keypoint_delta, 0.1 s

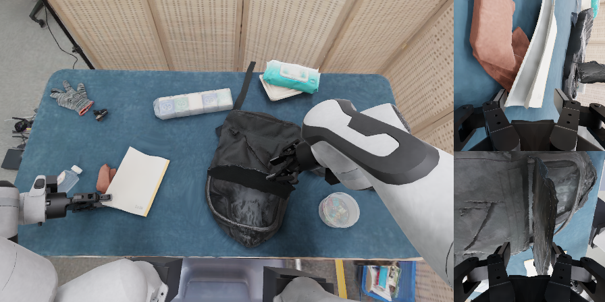R 141 669 206, -58 81 -6, -29 -27 -92, 50. L -383 798 138, 84 51 20, 50 -86 12, 60. Camera 841, 1 93 36, 100 -1 0

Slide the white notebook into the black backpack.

R500500500501501504499499496 L500500500498504499502496500
